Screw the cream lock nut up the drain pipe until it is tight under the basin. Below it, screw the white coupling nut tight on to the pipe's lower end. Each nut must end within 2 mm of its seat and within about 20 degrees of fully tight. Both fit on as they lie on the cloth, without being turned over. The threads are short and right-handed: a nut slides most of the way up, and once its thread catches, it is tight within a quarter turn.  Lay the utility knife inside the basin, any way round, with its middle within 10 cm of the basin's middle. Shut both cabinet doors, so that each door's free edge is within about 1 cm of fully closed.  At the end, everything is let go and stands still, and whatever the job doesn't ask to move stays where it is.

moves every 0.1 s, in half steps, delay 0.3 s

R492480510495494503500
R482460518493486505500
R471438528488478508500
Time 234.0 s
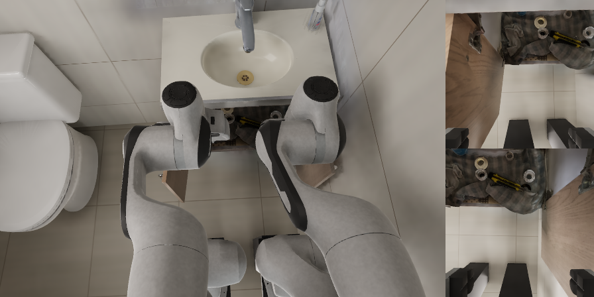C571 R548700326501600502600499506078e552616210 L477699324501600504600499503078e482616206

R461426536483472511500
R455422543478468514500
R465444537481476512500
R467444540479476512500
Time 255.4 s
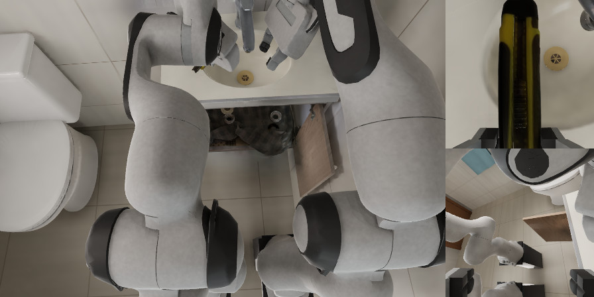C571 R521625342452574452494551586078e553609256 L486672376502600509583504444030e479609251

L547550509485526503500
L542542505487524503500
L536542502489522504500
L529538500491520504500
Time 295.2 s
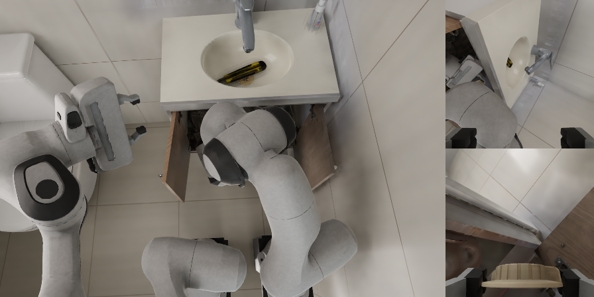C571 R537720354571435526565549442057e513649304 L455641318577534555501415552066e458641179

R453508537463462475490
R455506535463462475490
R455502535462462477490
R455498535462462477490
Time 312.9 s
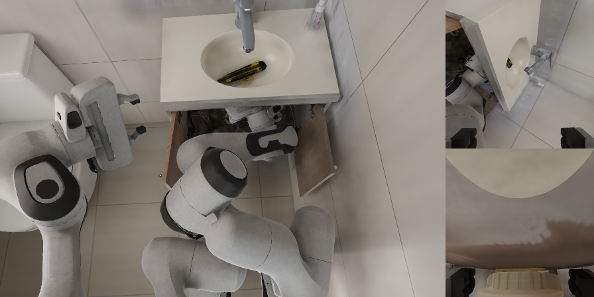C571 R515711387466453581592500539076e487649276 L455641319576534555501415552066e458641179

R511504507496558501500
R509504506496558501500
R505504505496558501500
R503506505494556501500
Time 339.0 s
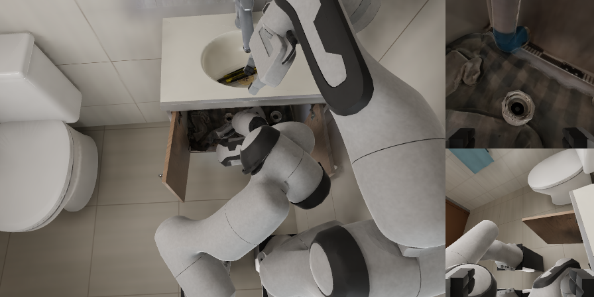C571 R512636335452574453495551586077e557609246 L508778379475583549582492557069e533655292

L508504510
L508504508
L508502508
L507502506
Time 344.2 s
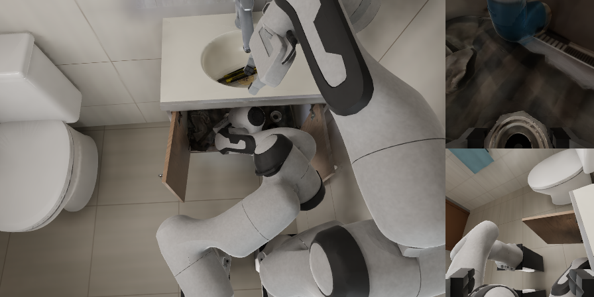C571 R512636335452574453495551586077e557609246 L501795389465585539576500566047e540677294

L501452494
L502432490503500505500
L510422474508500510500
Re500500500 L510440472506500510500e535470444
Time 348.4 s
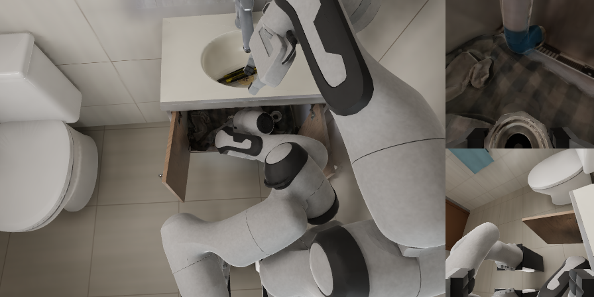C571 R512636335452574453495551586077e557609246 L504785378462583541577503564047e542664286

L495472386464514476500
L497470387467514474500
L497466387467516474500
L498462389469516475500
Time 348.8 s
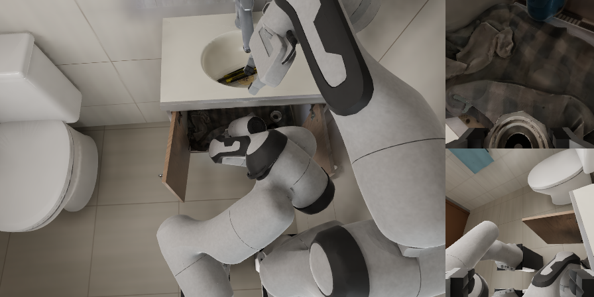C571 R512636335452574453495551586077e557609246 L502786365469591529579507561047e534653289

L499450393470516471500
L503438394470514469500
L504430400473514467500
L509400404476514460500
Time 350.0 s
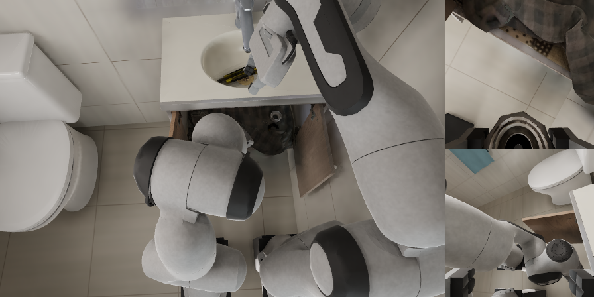C571 R512636335452574453495551586077e557609246 L505761330518598499584485552047e488616272

L521318472517502451500
L519320471520500449500
L515324471524498450500
L515326471526498448500e485530302
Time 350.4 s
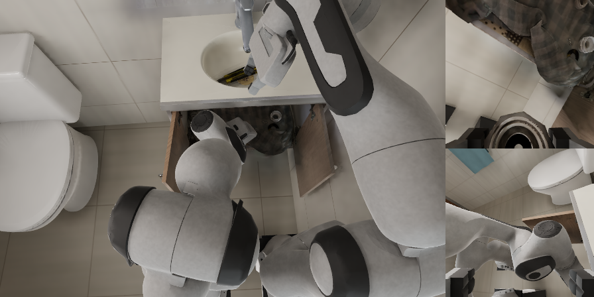C571 R512636335452574453495551586077e557609246 L510738330539592502578465552047e484609248

L513328470530496449500e489540313
L510330472532494450500
L501336476533492452500
L497342477535490453500
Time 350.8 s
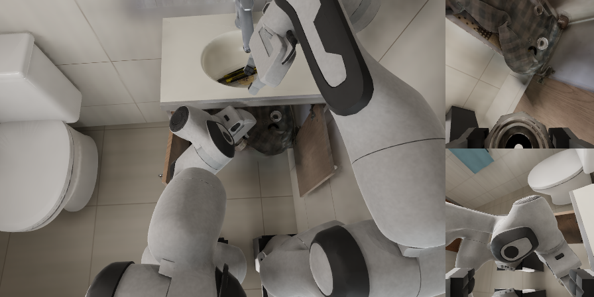C571 R512636335452574453495551586077e557609246 L512713330559580512565444552047e480610224

L493350478537490453500
L491356477539488453500
L487362477541488456500
L486366478543486456500
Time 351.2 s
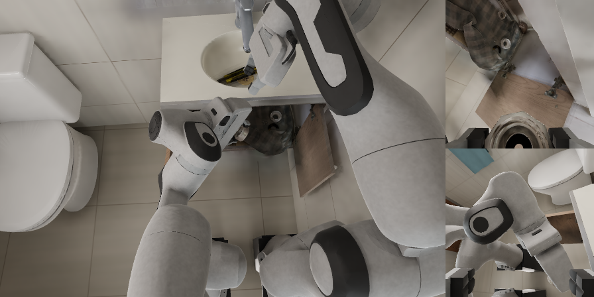C571 R512636335452574453495551586077e557609246 L512690331573562527546425547047e478616206

L486366478542486458500
L486368478544486459500
L486382478541488464500
L488396481538488469500
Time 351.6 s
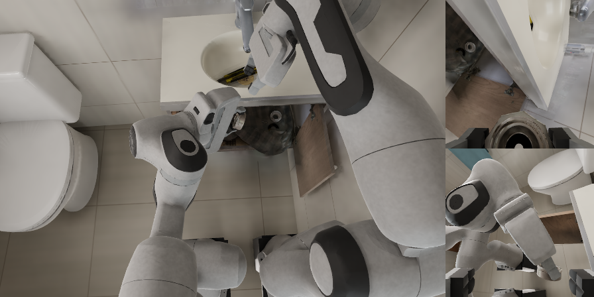C571 R512636335452574453495551586077e557609246 L509673331580543541528412539047e476622195

L491420484532490476500
L493436486527492481500
L497454487523494487500
L496466489519496490500
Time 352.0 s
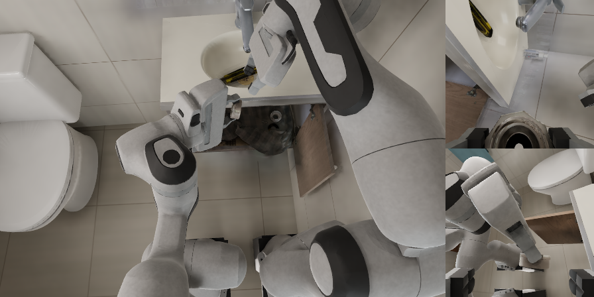C571 R512636335452574453495551586077e557609246 L507656331582522553508404527047e475628187

L500476490516498493500
L500484490515498497500
L502488490515498497500
L502490490513500499500
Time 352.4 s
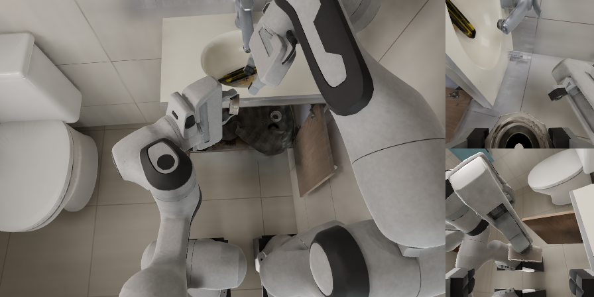C571 R512636335452574453495551586077e557609246 L506649331582513556501402522047e474631184

L505490489513500499500
L505490489513500499500
L502492490511500498500
L502498490506500499500
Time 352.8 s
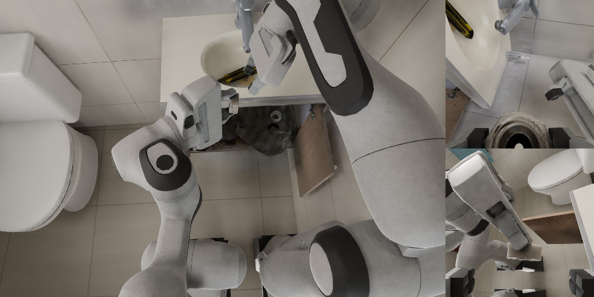C571 R512636335452574453495551586077e557609246 L506649331581512557500402520047e474631184

L499500494
hold
hold
hold
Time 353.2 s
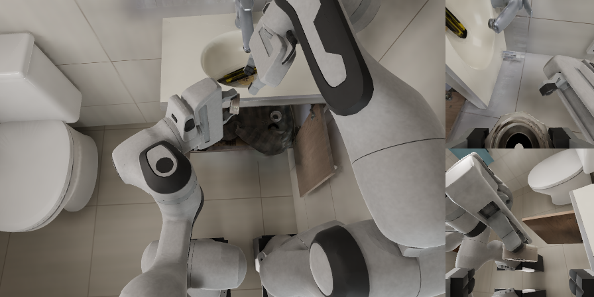C571 R512636335452574453495551586077e557609246 L506648330582509557500401516047e474632183

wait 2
R494508492499506504500
R487518485499512506500
R477530472498516508500
R469534462498518510500
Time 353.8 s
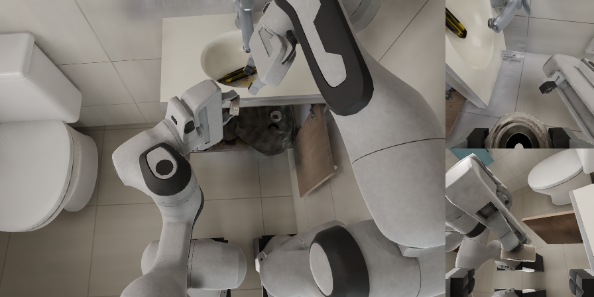C571 R512637335452574453495551586077e557609245 L506648329581509557500401516047e473633182

R468530458496518509500
R472524459496518509500
R481514465496516507500
R484510472497512505500
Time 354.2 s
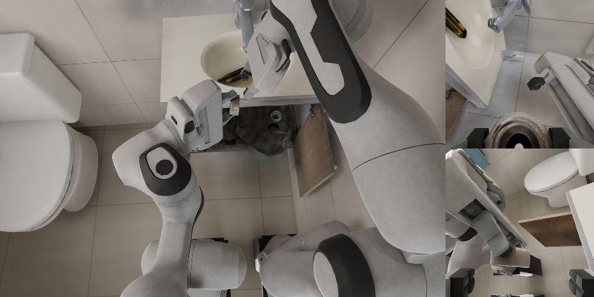C571 R510642334448573456498550586077e559609243 L506648329581509557500401516047e473633182

R485506476497510505500
R482506478495510503500
R482508480495508503500
R484506482495508503500
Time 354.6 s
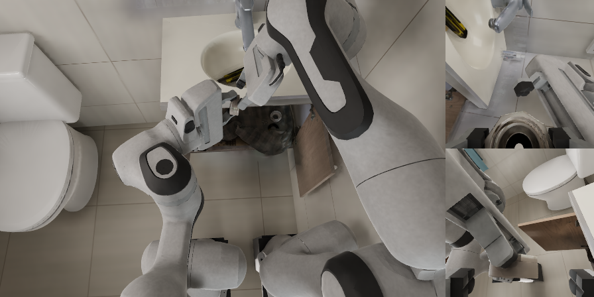C571 R507645331445572458500550587077e561609238 L506648329581509557500401516047e473633182

R485506484495508503500
R485504484495508503500
R489500485497508503500
R490496488497508503500
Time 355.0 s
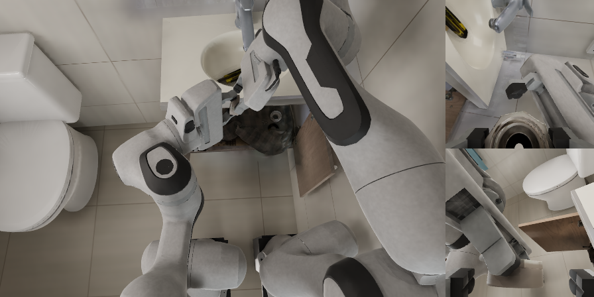C571 R505647329445572458500550586077e561609236 L506648329581509557500401516047e473633182

R492494488497508503500
R494492490495508503500
R494492490495508503500
R494492492495508503500
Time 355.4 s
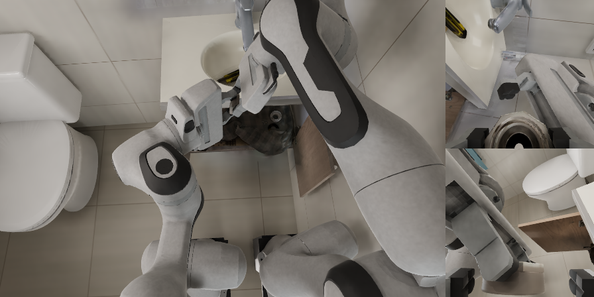C571 R505648329445572458500550587077e561609236 L506648329581509557500401516047e473633183

R495494493498506502500
R497496493
hold
hold
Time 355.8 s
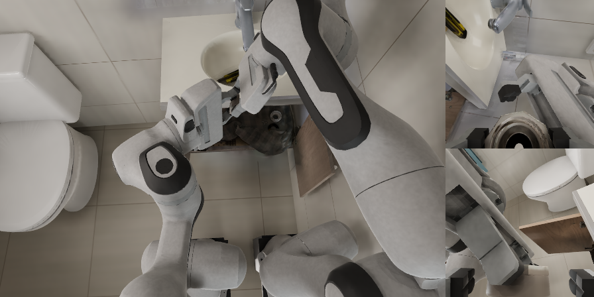C571 R504647328443571458501551586077e562610235 L506648329581509557500401516047e473633183

hold
R502502502
hold
hold
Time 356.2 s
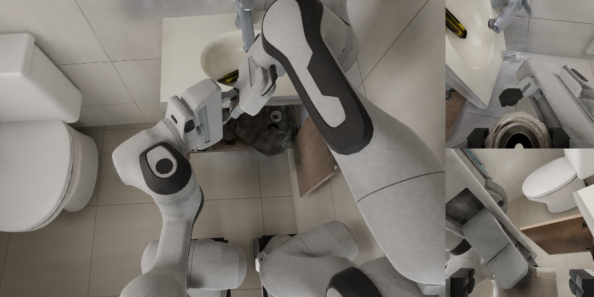C571 R504647327443571459502551586077e562610234 L506648329581509557500401516047e473633183

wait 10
R500500502500500500460
R500500502500500500460
R500500502500500500460
R500498500500498500460
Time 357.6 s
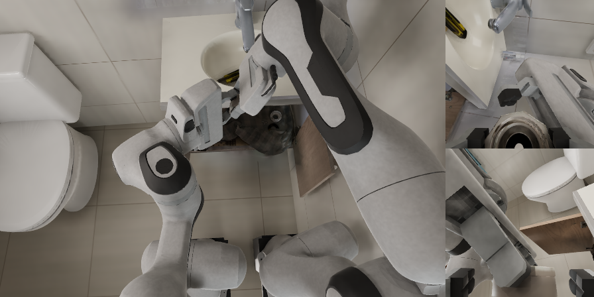C571 R504647327443571459503552586061e562610234 L506648329581509557500401516047e473633183

R500498500500498500460
R500498500500498500460
hold
hold
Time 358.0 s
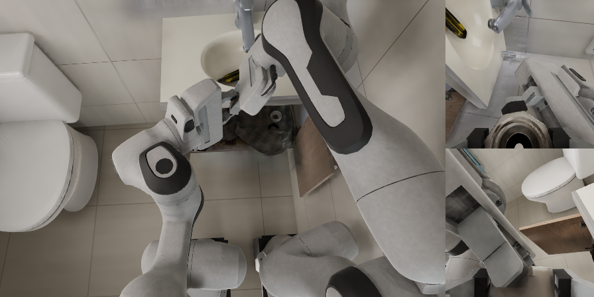C571 R504648327443571459503552586046e562610234 L506648329581509557500401516047e473633183

hold
hold
L500502498500500500514
L500502498500500500509
L500502498500500500506
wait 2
R503500497
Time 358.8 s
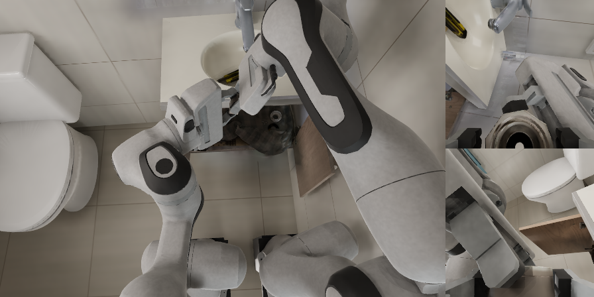C571 R504647328443571459502551586046e562610234 L506648329581509557500401516055e473633183

hold
hold
hold
hold
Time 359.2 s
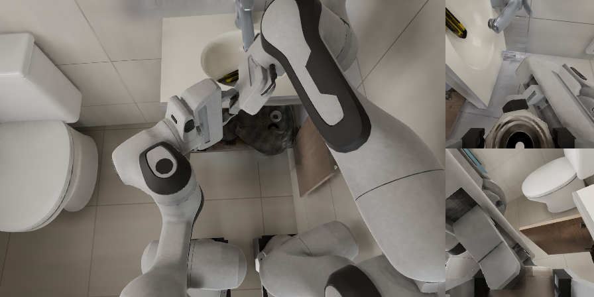C571 R504647328443571459502551586046e561610234 L506648329581509557500401516053e474633182

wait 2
L483500486
L463496473
L437492461498500500500
L418488453496500499500
L409486447494498499500
L433490458
L433490471488498497506
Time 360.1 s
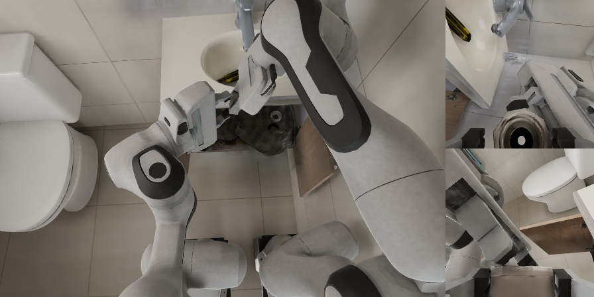C571 R504647327443571459502551586046e561610234 L499647326581511558501402517053e475636180

L429492480482498500506
L413488487475498501505
L426484494482498500500
L420480500479498501507
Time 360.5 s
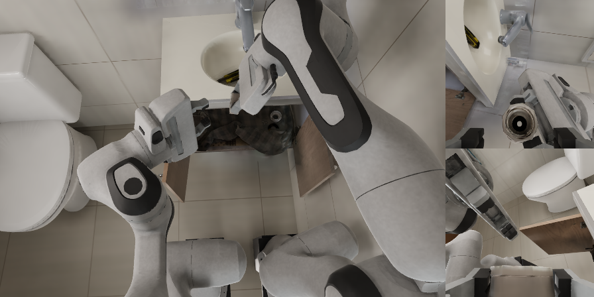C571 R504647328443571459502552586046e561610234 L488646321580514558501403522057e479639176

L415484504475498501507
L401484504473498502505
L417486506477498501500
R506506491497496495490 L414486507477498503505
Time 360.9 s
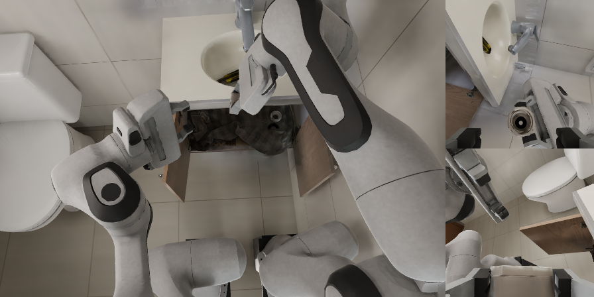C571 R504647328443571459502552586046e561610234 L478645319579520558500405532062e481638177

R512514482494490490490 L410486507475498503505
R511512486494492490490 L427488506479498501500
R519522478490484481490 L431488507481498502500
R525532471485476474490 L437490506483500502500
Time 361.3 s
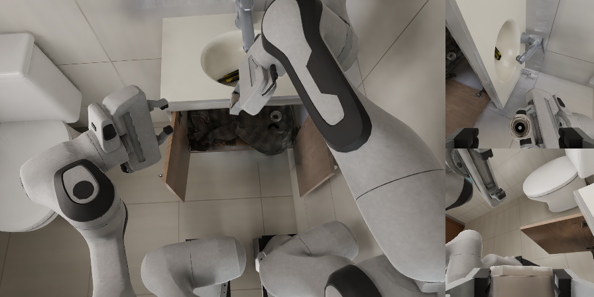C571 R504648327444571457501552585046e561610234 L468643318577526558500409541064e481634181

R530540466483470467490 L446492504485500503505
R528542467481466465490 L454492506487500501505
R523542468481462465490 L466494505492500500500
R523540468481460465490 L476496505494502501500
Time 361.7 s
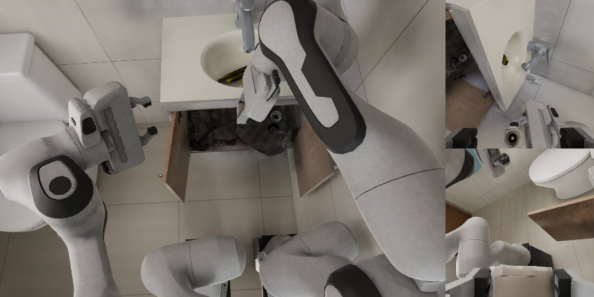C571 R510652320456573447500559581046e561609235 L459642318576532557500413549066e480630185

R523540470479460465490 L481498504
R523538470479460467490 L483498502
R525538473479460467490 L485496503
R525536473479460467490 L485496503
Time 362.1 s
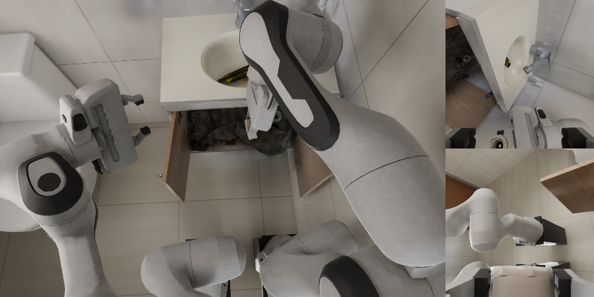C571 R515658313480572434499568574046e559609239 L457642318576533556500414551068e480628187

R525536473479460467490 L487496503
R523538470479458467490 L491498502
R524540466479458467490 L495498503
R524542464477458466490 L500500502
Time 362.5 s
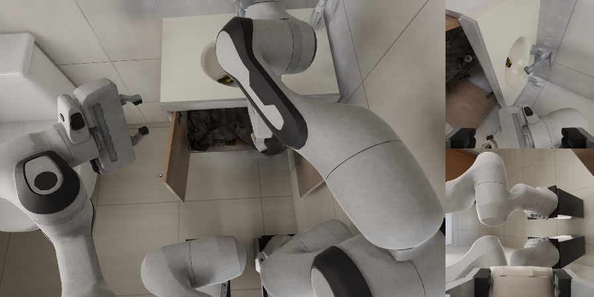C571 R520662309502566425500575566046e556609243 L455642318576534555500414551068e480627188

R527544463476460468490
R527544463474460468490
R529544461474460468490
R529544461475460466490
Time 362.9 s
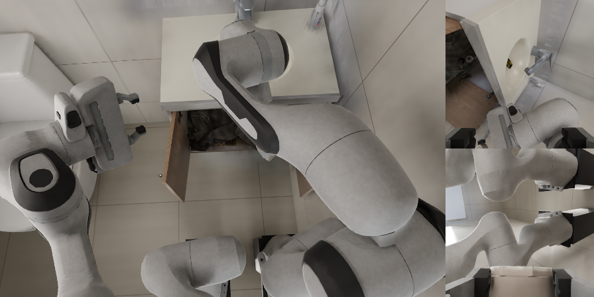C571 R524667303527555421503581558046e553608246 L454641319576534555501415552068e479626189

R530544459475460466490
R532544460474460468490
R533544462473460467490
R535544465471460467490
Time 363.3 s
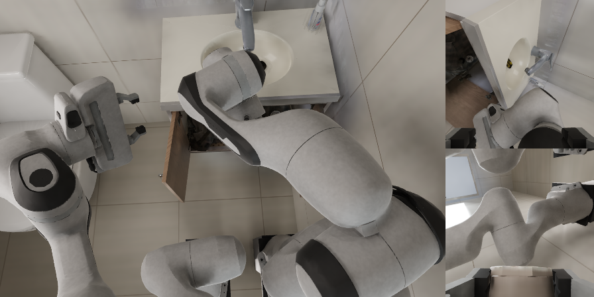C571 R529672298549539422509587549046e551608248 L454641319576534555501415552068e479626189

R535546471466462468490
R536546477464464467490
R536548486462466467490
R536548494458468468490
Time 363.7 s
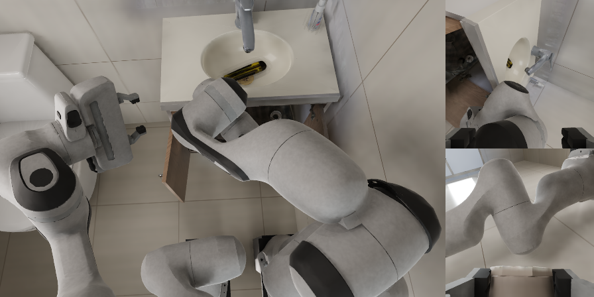C571 R535678292569517430518590540046e547609251 L454641319576534555501415552068e479626189

R536548506456472470490
R534548514452476469490
R532548523449480470490
R530548531447482470490
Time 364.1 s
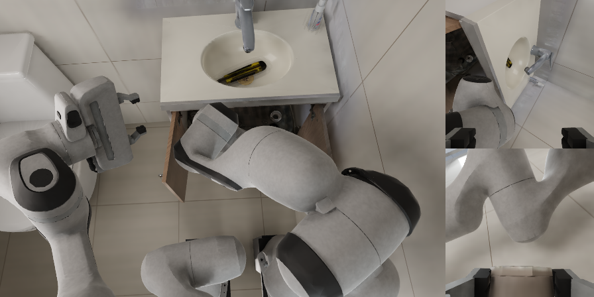C571 R540683290579497438526592530046e542609255 L455641319576534555501415552068e479626189

R530548541445484471490
R528548549445488471490
R528548558443492471490
R527548561443496471490
